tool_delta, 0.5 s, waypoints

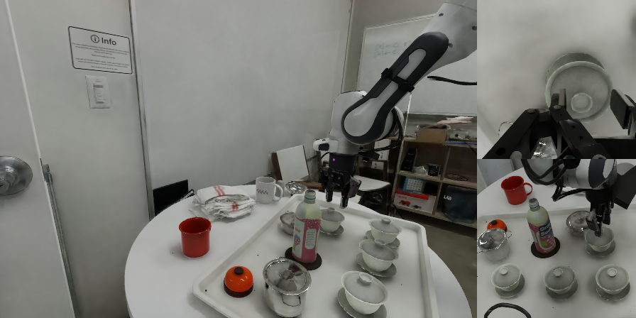R 322 323 689, -1 100 0, 49 0 -87, 46. Camera 435, 0 26 97, 100 -2 0

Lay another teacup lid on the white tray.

R569604491500501568501
